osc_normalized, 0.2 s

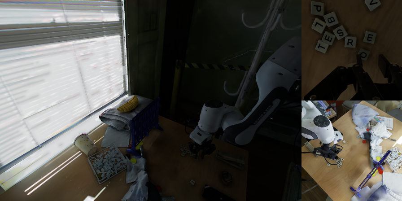R 457 47 28, -2 -2 -100, -77 -63 3, 34. Camera 302 610 697, 58 -61 -53, -71 -70 4

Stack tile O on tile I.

[-0.003, -0.001, -0.003, 0.000, 0.000, 0.000, 0.23]
